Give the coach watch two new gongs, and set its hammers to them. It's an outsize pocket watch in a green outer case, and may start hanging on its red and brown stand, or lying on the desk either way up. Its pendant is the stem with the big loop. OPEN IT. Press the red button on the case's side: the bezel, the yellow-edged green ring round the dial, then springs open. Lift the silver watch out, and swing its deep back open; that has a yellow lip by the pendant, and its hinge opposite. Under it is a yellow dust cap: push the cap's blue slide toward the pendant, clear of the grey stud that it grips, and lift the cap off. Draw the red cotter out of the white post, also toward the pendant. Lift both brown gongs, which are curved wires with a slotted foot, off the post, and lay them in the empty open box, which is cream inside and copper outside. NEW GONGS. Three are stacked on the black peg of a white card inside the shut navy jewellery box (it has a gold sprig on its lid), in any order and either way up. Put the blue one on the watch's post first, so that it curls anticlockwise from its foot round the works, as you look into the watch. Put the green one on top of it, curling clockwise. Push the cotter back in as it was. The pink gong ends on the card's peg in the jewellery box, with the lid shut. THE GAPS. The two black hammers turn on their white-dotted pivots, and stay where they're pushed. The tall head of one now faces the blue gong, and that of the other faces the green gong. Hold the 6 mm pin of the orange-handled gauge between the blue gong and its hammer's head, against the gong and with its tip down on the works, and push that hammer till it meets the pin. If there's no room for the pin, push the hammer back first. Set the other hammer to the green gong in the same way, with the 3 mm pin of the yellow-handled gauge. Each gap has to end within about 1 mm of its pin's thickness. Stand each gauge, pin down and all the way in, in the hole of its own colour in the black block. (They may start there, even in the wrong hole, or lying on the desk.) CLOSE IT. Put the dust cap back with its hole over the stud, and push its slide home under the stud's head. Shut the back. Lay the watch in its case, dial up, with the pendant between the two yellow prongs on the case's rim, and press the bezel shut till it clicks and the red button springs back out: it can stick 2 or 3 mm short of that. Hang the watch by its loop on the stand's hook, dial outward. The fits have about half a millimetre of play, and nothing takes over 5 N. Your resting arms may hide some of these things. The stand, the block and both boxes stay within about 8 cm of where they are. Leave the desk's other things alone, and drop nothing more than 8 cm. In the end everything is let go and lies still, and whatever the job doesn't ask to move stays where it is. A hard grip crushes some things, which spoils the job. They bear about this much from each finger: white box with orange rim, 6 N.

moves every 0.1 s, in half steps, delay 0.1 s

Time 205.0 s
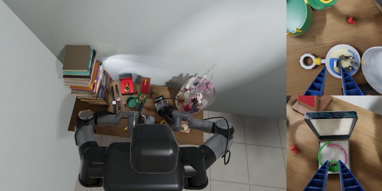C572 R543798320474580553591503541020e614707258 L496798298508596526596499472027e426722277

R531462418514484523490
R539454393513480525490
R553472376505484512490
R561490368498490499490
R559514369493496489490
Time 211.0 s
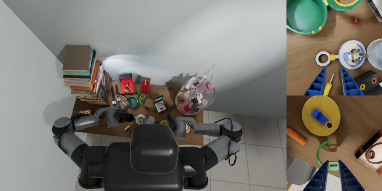C572 R563798270506600495593496538021e615701262 L484793299545588516585464461027e399707264

R447440544501528498490 L432494517500498479500
R435414547495552490490 L454486501499506475500
R409398573504560489490 L460496502497500489500
R409404573504564487490 L482504503
R404416569506568487490
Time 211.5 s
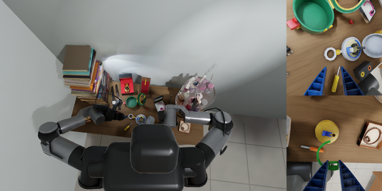C572 R547778281513599489599486491021e600701277 L473791301556581515579452462027e391697258

R402426566508572488490
R405444557510572488490e402468560
R408460554512574489490e407460551
R415484547514574490490
R417502539515574492490
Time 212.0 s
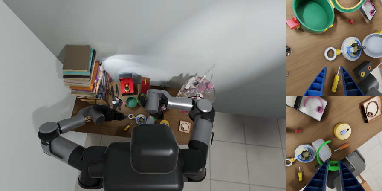C572 R524766295516598487565480427021e577698291 L473791301556581515579452462027e391697258

R423528527514574496490
R425546521515574498490e445500508
R430574510516572503490e460514500
R439592509520570504490
R452600494516562509490
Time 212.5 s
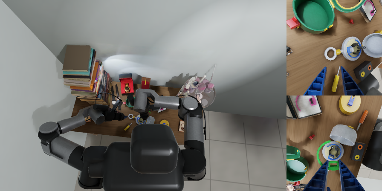C572 R505780300509599494500494400021e564702292 L473791301556581515579452462027e391697258

R460600486511550512490
R475576486508534509490
R483552487505522506490
R489524495503510505490
R497508497
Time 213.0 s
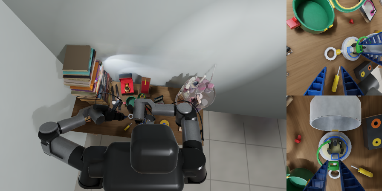C572 R499797298501600500471500404021e562713288 L473791301556581515579452462027e391697258

hold
hold
hold
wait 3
R500518500
R500536500498502501490
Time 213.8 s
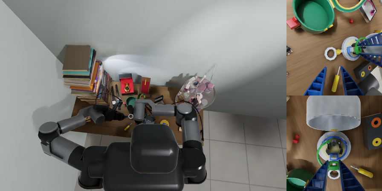C572 R498798298500600501471501404021e562714287 L473791301556581515579452462027e391697258

R501528496
R501510498
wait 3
R501502498
R501504498
R500508500
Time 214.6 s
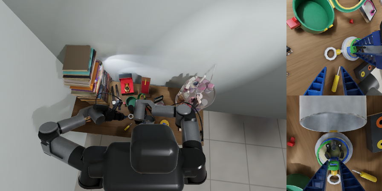C572 R498802298500600499470499405021e561716286 L473791301556581515579452462027e391697258

R500510500
R501510498
R500506500
R500506500
R500508500
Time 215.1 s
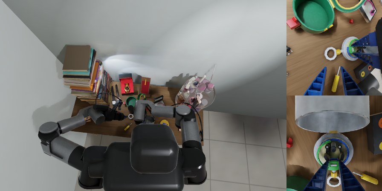C572 R498804298500600499470499405021e561716285 L473791301556581515579452462027e391697258

R500508500
R500506500
hold
hold
R500500500
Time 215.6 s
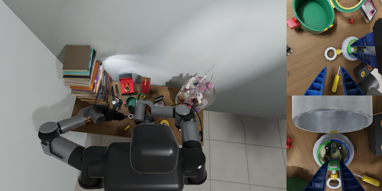C572 R498805298500600499470499405021e561717285 L473791301556581515579452462027e391697258

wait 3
R500500500500500500514 L501500498492486498500
R500500500500500500506 L503502497484472497500
R502472501 L506504495475454494500
R501446502 L509504497465442491500
R512416529494516492500 L510506495461438490500
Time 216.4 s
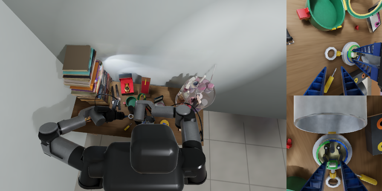C572 R499800297500600498470499405026e560714287 L473792301554582518584445499027e391699256

R525402549488528484500 L509506497461434492500
R534394575490540478500 L510506495463434491500
R540392581489546474500 L512506495464434489500
R549410592498558472500 L509510497462434488500
R557430601506566473500 L511510499462434488500
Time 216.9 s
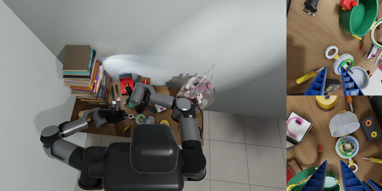C572 R510776314519597485436501423026e556701292 L475794300549585520557451566027e392705253

R563470596518570481500e482452511 L508508500462434488500
R562500592531572487500e508470509 L510508501462434488500
R569524582539566495500 L510508503462434488500
R562536571546562506500 L509506505462434488500
R556542550547554518500 L504502507466442489500
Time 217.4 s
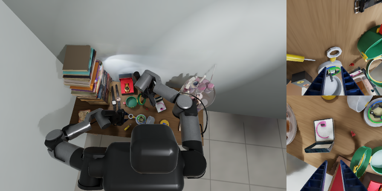C572 R525777338520598502404520481026e560698292 L478796301546587518498481598027e394713250

R549538538549546525500 L503500509467448490500
R540532525539536524500 L502498507475462494500
R524532510530526526500 L503498505483476495500
R514544490513518519500 L501498504492490498500
R509552478501508509500 L499498504
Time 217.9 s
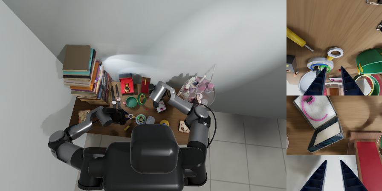C572 R535786345506595530401502514026e580716282 L478796302546588514469501595027e397717250

R509520469e507546458
R516494455e514544454
R514492446
R519496445
R525504447e518536447
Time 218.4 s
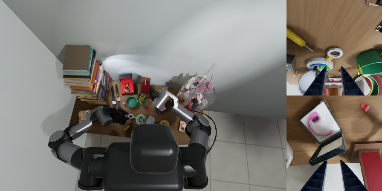C572 R538787334505595531401500515026e584726270 L478796302546588514469501595027e397717250

R524510449e509544438
R516524446
R517528451
R519534458e502534440
R517538463e490538436
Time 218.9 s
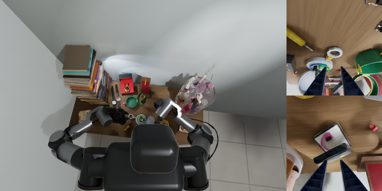C572 R543792323505595532401501514026e588734258 L478796302546588514469501595027e397717250

R510536467
R508528480
R504522487e481522465
R505522489e472526460
R502522488
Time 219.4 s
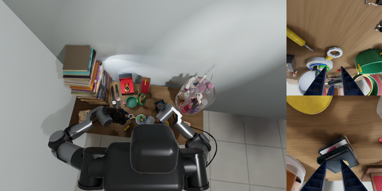C572 R545800318505595531401500514026e586739248 L478796302546588514469501595027e397717250

R504518493
R503510497
R502504499e487508488
Re488508490
hold
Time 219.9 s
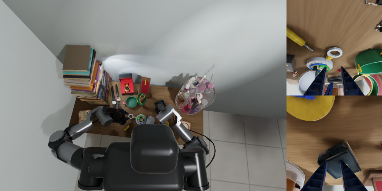C572 R545802317504595531401500515026e583742245 L478796302546588514469501595027e397717250

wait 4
R500502500
R500504500
R500506500
R500500500
hold
R500498500
hold
R498474499
R498450499
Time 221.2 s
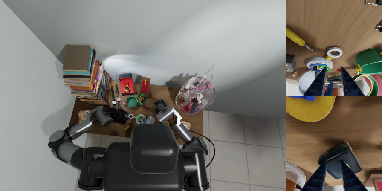C572 R545801316505595530401501515026e584742242 L478796302546588514469501595027e397717250

R484442497517488513500
R473446492530478524500e532504416
R466454473540468527500e547494374
R452454471549460530500
R442472470542450513500
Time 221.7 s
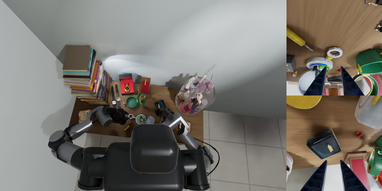C572 R536785316476579556403480487026e591740232 L478796302546588514469501595027e397717250

R433488473533444495500
R428514495508442475500
R434544509484446455500
R438546533471450451500e431510680
R445552537463456451500
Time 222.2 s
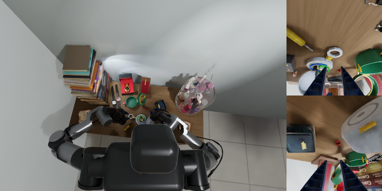C572 R521793313472588538419499441026e591736242 L478796302546588514469501595027e397717250

R457548539462464459500
R464546535462470466500
R477534527472480475500
R482520519482486482500
R493510508492492491500
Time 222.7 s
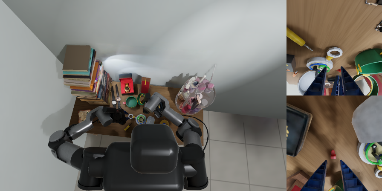C572 R514805319493600505436500423026e570732270 L478796302546588514469501595027e397717250

R494500505
hold
hold
R500514500
R501526498501496498500
R501528496
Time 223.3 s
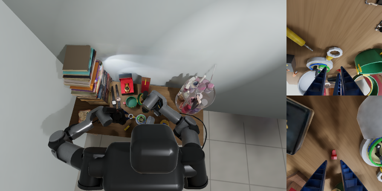C572 R514807320494600505437500422026e567731273 L478796302546588514469501595027e397717250

R499522498
R501512498
R501504498
hold
hold
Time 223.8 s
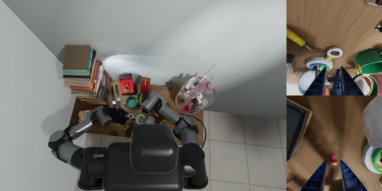C572 R514809319495600504438500422026e566731272 L478796302546588514469501595027e397717250

R500502500500500500474
R500502500500500500474
R500502500500500500488
R500502500500500500490
R501502498500500500490
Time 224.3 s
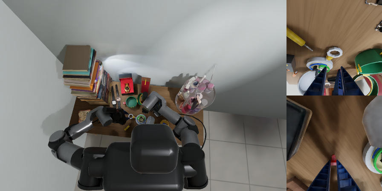C572 R514810320495600505438500422011e566731273 L478796302546588514469501595027e397717249

R501502498500500500490
R495476494500498500490 L498516499502500494531
R492452491499496498490 L496530501504498489531
R463436472500482494490 L491536495501498490518
R435430451499470489490 L494532494501498490500
R412452431499460496490 L497518497
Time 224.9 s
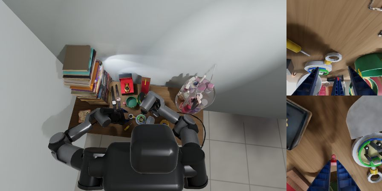C572 R507799312500600502447502415011e564729274 L478801303553583517469500595057e396719247

R408472426499458504490e469482520 L495510494
R435496440498468508490e493482517 L499502496
R460506467501478511490 L499504498
R486508485500490506490
R496502493
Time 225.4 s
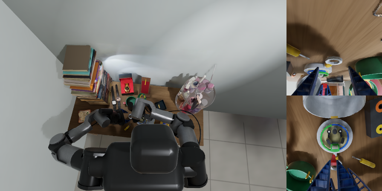C572 R492797300493600501470499405011e559728276 L478802303553583517468501595057e397720246

hold
hold
R502512501501500502490 L511518504
R502524501504502507490 L523534507502500501500
R504528499504502507490 L525530508
R505526497502500507490e522502496 L517522507
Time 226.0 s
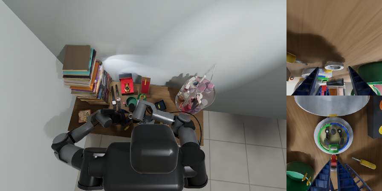C572 R492801300489599503469500405011e561729275 L481807303553583518468500595057e399723246

R502514499e513496504 L508510507
R504502501 L503502505
hold
hold
hold
R502502501 L499500502500500500469
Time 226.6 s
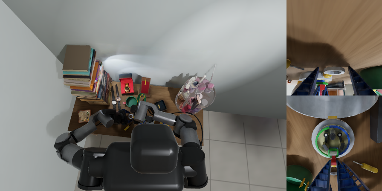C572 R492802300487599504470500405011e563729275 L482809304553583518468500595057e401725247

R504506499 L500500500500500500469
R502506499 L500500500500500500482
R502504499 L500500500500500500489
R502504499 L500500500500500500489
R502504499 L502500501500500500489
R502504499
R502504499
R502504499
R502504499
R505502497
R509502497499502498490
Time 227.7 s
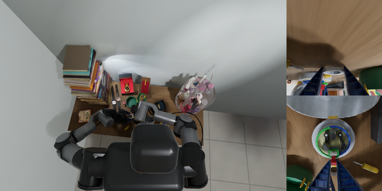C572 R493803300487599504470500405011e564729275 L482809304553583518468500595038e401725247

R507502496
R507502498497500495490
R509502497497500491490
R511502497499500491490
R509502497
